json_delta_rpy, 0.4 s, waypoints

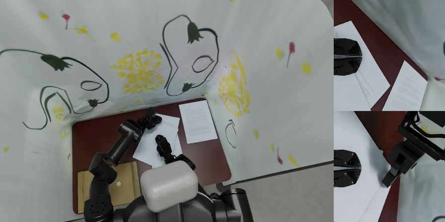R 455 39 32, 79 25 -56, 30 -95 0, 0. L 590 18 14, 44 -54 -71, -78 -63 0, 0. Camera 70 -3 1301, 41 -2 -91, -8 -100 -1

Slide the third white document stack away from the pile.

{"right": {"position": {"x": -0.1, "y": -0.2, "z": -5.5}, "rotation": {"roll": 0.0, "pitch": -0.1, "yaw": 0.0}}, "left": {"position": {"x": -2.2, "y": 1.9, "z": -3.9}, "rotation": {"roll": 0.4, "pitch": 0.4, "yaw": 0.0}}}
